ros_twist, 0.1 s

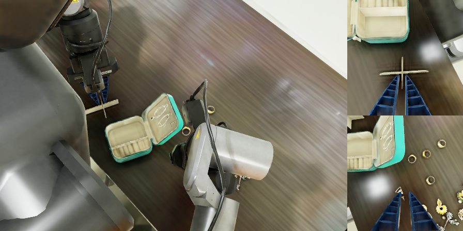R 287 -107 62, 8 39 -92, 94 -34 -7, 14. L 214 164 20, -17 -47 -87, -94 35 0, 11. Camera 32 -357 955, 28 35 -89, 78 -62 0

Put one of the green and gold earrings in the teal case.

right_twist: {linear: {x: 0.104, y: -0.039, z: -0.003}, angular: {x: -0.32, y: 0.19, z: -0.23}}
right_gripper: {position: 0.021}
left_twist: {linear: {x: 0.011, y: 0.046, z: 0.082}, angular: {x: -0.01, y: 0.09, z: 0.08}}
left_gripper: {position: 0.016}
